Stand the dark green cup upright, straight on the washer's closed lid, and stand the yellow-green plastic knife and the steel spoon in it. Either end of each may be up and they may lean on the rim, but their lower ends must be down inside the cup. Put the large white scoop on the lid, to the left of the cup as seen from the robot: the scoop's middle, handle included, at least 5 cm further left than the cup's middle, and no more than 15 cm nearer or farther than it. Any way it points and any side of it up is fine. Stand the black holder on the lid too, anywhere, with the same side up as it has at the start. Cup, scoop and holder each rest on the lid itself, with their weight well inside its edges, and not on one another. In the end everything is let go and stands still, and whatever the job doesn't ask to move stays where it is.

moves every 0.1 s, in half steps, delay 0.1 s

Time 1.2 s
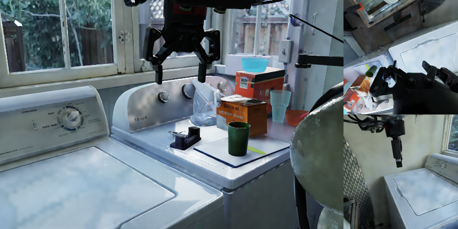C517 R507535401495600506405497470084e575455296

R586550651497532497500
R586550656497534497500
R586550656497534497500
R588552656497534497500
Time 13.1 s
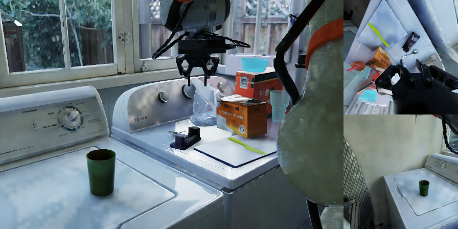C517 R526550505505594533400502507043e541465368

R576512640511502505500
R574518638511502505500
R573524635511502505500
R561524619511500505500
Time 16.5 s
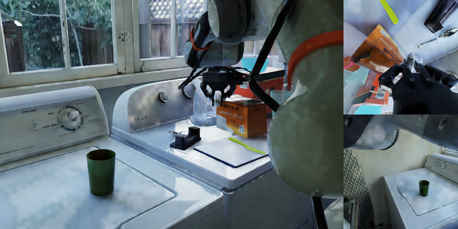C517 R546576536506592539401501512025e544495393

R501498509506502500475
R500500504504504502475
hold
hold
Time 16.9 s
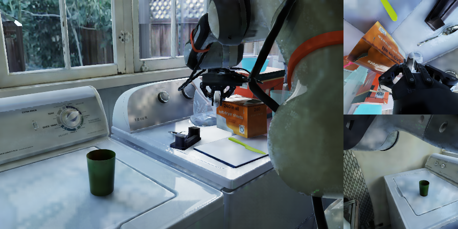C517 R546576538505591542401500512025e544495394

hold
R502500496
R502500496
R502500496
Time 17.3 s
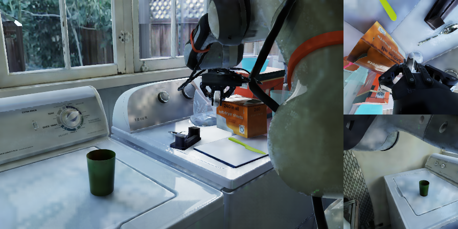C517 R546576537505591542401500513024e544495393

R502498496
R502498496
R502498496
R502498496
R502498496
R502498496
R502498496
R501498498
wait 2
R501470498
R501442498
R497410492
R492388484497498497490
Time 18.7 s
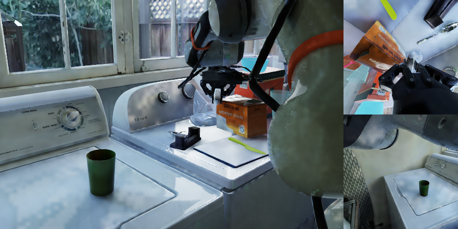C517 R546570538505590544401499514024e544492392

R466392447496492494490
R441404412498488490490
R416428376498486488490
R403444353499484487490
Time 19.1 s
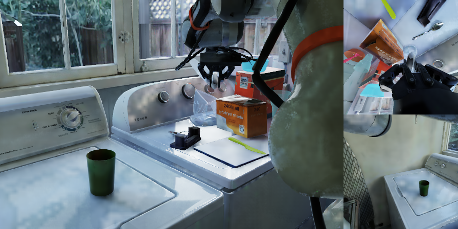C517 R539554532505589545400501509024e543481384

R404460342502484486490
R409470336504484486490
R416482334505484487490
R417490337505484489490
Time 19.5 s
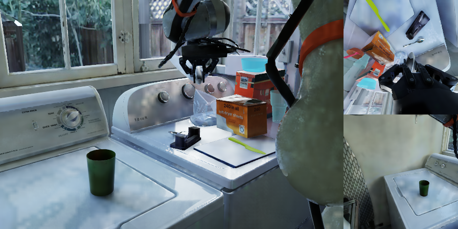C517 R521549511507588547400508500024e539466368

R418498340506484490490
R417502346506486490490
R418508350508486490490
R415510356508486490490
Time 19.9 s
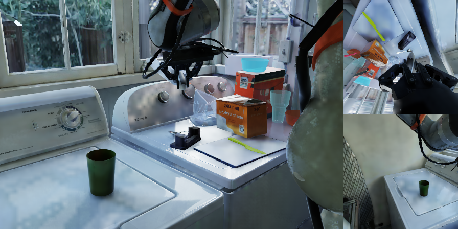C517 R506550488508587549401515491024e540457352

R416510360508484492490
R416508365508484492490
R416506369508486492490
R415506373510486491490
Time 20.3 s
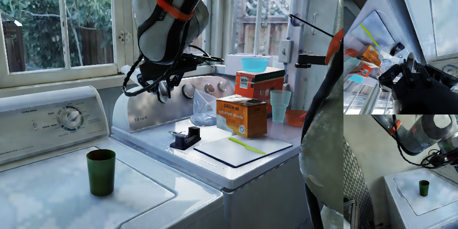C517 R491554465508585552404520482024e543452342

R414504375508488490490
R418504376509488489490
R419502379508490486490
R419500383510490487490
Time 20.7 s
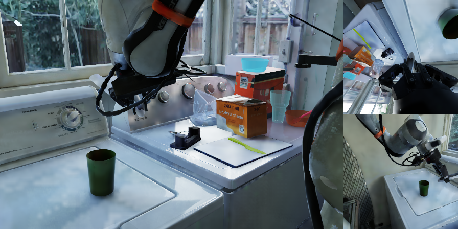C517 R475559443505583555407524473024e545450335

R417504387511490485490
R417508389511490485490
R417516393513490486490
R413522396512490488490
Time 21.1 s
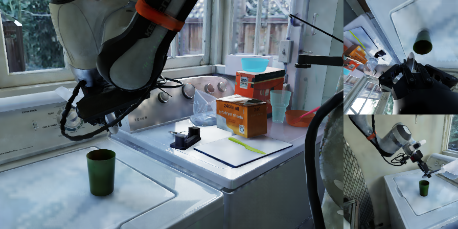C517 R461563421505581558411530465024e543450331

R414536401512490488490
R410548406513490486490
R407564411513490486490
R403574416513490486490
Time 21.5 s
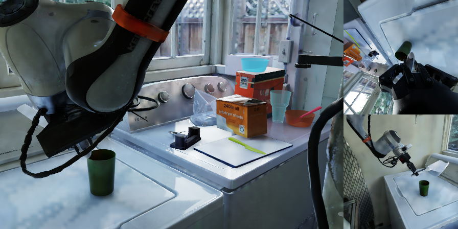C517 R449570401504579561416536459024e537451329

R398580422512490488490
R394584427512490488490
R407586452511494489490
R423586476512498492490
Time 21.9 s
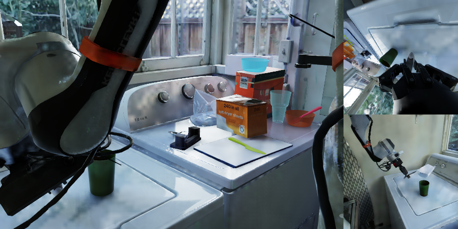C517 R438584384503578563422541452024e526455331

R444574505510502496490
R458562523510504498490
R467540532509506499490
R470522531509504499490
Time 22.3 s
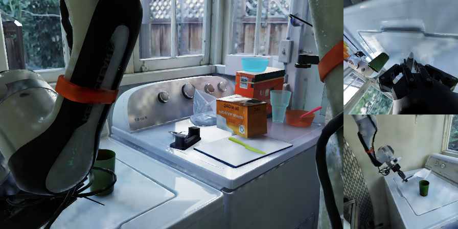C517 R435595380504577563424543452024e516460333

R470510531508504501490
R472504530508504501490
R474500530508504501490
R475498529508504501490
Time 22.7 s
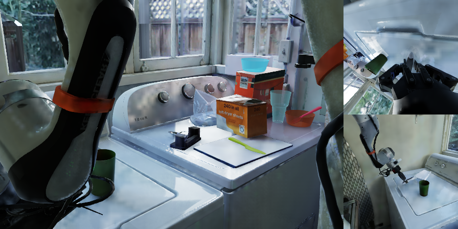C517 R435597381504577564424544452024e514461334

R475498529508504501490
R475498529508504501490
R475498529506504500490
R478498526506504500490
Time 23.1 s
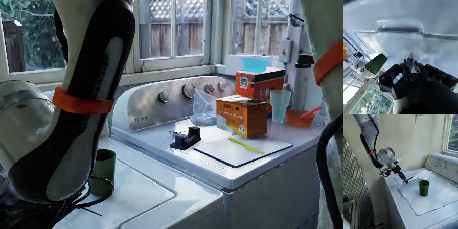C517 R434597382504576564423544453024e513462334

R483498519
R490498509
R496498500
hold
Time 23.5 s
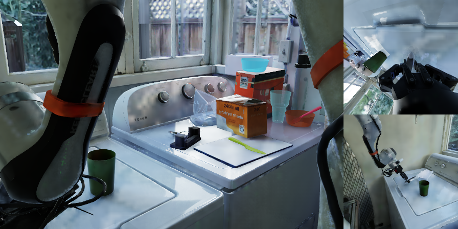C517 R431597384505575566423545455024e511463335

R503496497
R504496500
R506498500
R504498500
R504498500
R505498498
R505498498
R505498498
R505498498
R505498498
R503496499
R503496499
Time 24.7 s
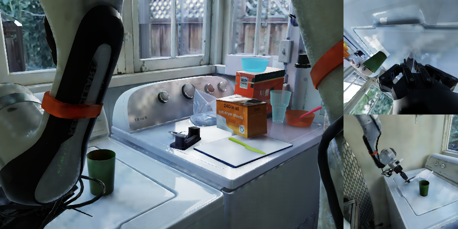C517 R431597384505575566423545455024e511463335

hold
hold
hold
hold
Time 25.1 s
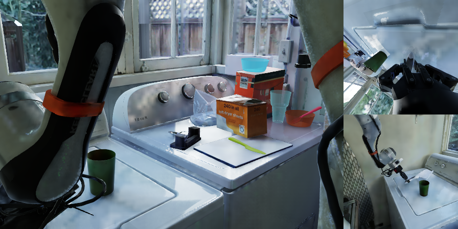C517 R432597384505575566423545455024e511463335

hold
hold
R498502499500500500527
R498500499500500500527
R498500499500500500527
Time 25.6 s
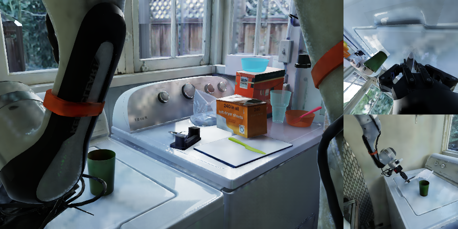C517 R432597384505575566423545455032e511463334

R498498499500500500519
R498500499498500499511
hold
R499476487
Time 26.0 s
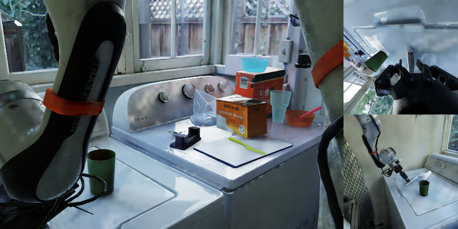C517 R431596384505575566422545455052e512462334

R498450473
R517416485495508502500
R537388505490516502500
R567378548487526505500
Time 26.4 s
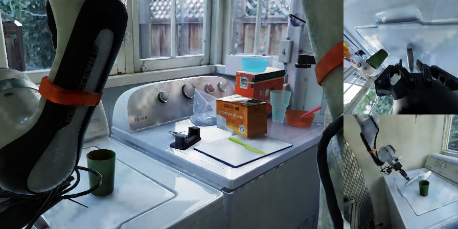C517 R431588383504576565420541457052e517459333

R587380582481534509500
R603402611477538512500
R610424625475540513500
R607452627474540515500
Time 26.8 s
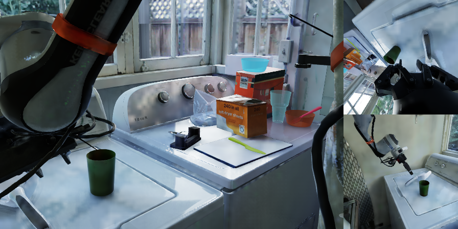C517 R443570399512581557410533472052e531453331

R601472625473540517500
R597490625474538520506
R592502628474538520506
R588508630474538520507
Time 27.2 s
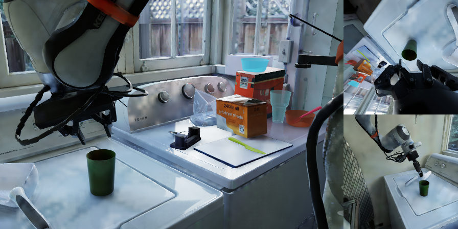C517 R461566420516588544403522490058e538451334

R583510637476538520500
R577510643476536520505
R572516649477536519500
R568522652477536519500
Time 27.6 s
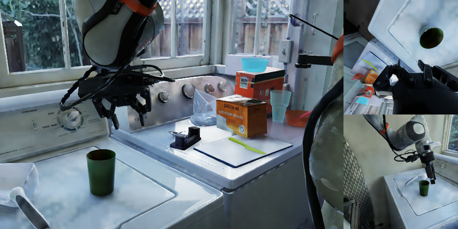C517 R478565439514594530401512510063e540452339

R567526654478536517500
R566530653478536517500
R567534650477536514500
R565538645475534513505
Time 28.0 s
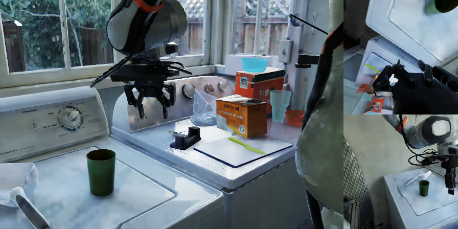C517 R492566460509598519405503530063e537456350

R563540644475534513505
R558544640477532514500
R557548639477532514500
R544548618480526511500
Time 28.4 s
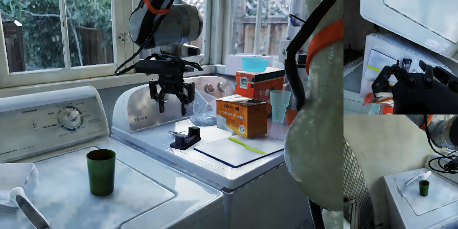C517 R505570478504600508412500548068e535464364

R533546603483520510500
R508538568486510507500
R491528542490504504500
R482518523492498503500
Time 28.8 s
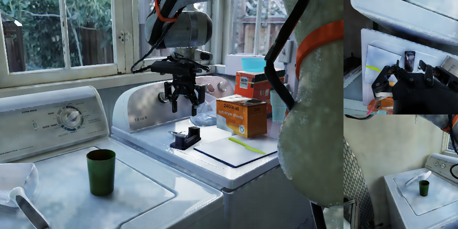C517 R511574490502600503418500557068e534472374

R478514510492498503500
R482512506494498504500
R483512504494498504500
R487512505495496502500
